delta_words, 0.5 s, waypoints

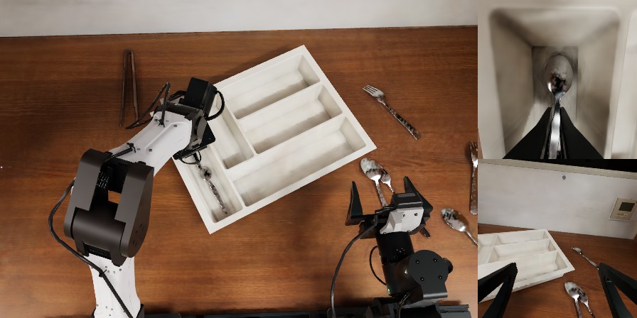R 266 698 224, -7 8 99, 99 -10 8, 94. L -115 870 386, -11 96 25, 89 -2 47, 10. Camera 894, 0 93 37, 100 0 0

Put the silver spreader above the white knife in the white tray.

R right 0 tipaway 0 L left 4 up 1 away 3 tipleft 1 close 10
